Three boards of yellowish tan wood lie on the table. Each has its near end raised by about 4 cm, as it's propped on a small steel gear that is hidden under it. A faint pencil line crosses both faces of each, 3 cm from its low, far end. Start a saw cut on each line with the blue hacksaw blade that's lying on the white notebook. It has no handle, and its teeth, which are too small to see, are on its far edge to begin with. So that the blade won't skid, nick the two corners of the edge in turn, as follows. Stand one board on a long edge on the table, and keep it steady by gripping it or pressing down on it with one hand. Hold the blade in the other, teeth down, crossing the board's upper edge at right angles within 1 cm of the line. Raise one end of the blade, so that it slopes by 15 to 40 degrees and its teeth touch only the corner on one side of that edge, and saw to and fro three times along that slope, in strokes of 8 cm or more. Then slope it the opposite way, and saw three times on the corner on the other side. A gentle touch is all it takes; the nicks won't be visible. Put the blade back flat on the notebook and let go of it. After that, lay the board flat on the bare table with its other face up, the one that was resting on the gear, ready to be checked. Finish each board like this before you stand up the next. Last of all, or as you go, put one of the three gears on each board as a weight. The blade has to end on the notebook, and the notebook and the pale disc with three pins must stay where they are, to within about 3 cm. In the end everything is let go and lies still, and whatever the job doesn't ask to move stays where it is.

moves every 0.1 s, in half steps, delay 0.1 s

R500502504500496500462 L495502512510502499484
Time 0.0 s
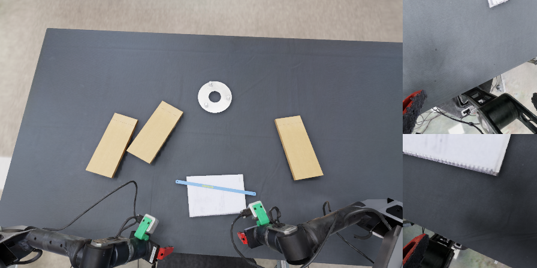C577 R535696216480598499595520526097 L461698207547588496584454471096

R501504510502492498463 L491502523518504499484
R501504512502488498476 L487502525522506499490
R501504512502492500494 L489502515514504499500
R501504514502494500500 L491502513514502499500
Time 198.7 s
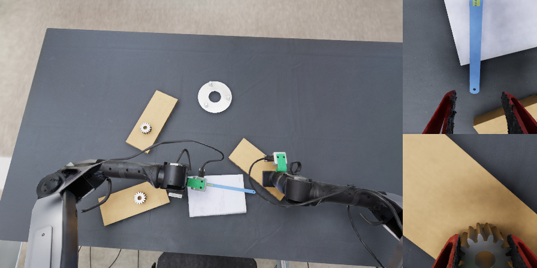C577 R558711261501597525600500498043 L476707257498600500482500402040

R500500498500500500516
hold
hold
hold
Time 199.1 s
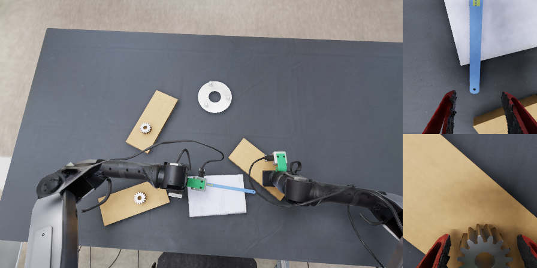C577 R558711261501597526600499498059 L476707257498600500482500402040

hold
R498458496
R496414492
R497386490
R507384486
R507430492
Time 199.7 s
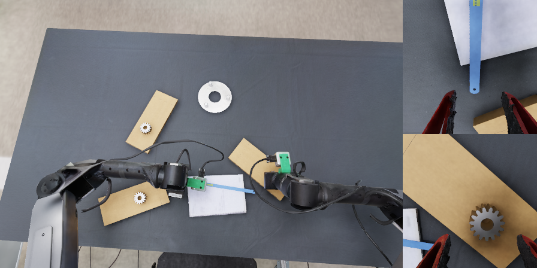C577 R557694257500597525600500499059 L476707257498600500482500402040

R506472504
R504496502
hold
hold
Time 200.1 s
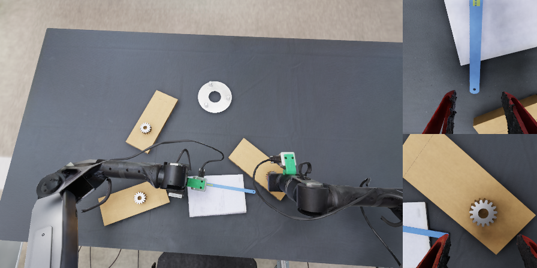C577 R557690257500597526600500499059 L476707257498600500482500402040

hold
hold
hold
hold
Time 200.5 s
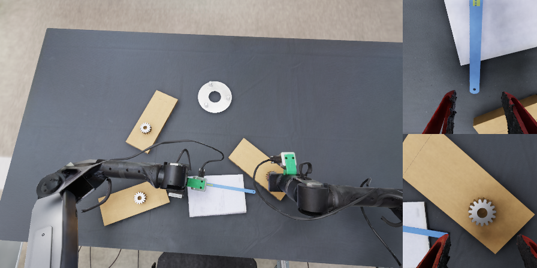C577 R557690257500597526600500499059 L476707257498600500482500402040

hold
hold
hold
hold
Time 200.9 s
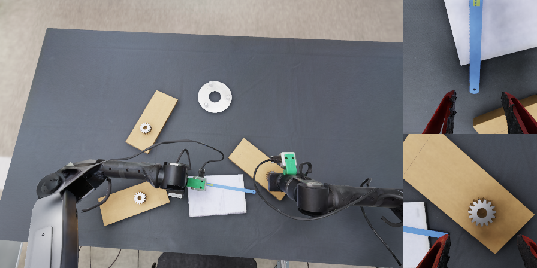C577 R557690257500597526600500499059 L476707257498600500482500402040

hold
hold
hold
hold
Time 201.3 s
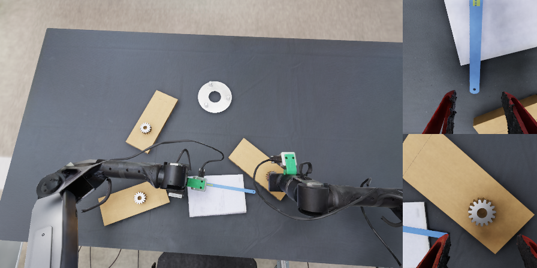C577 R557690257500597526600500499059 L476707257498600500482500402040

done
